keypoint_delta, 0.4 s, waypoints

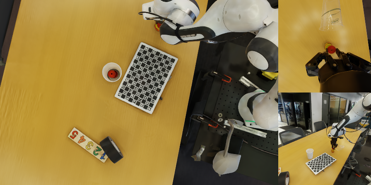R 101 1405 425, 1 100 -3, 76 -3 -65, 36. Camera 1473, 0 100 7, 100 0 0

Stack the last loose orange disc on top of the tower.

R495512503507500500490502514
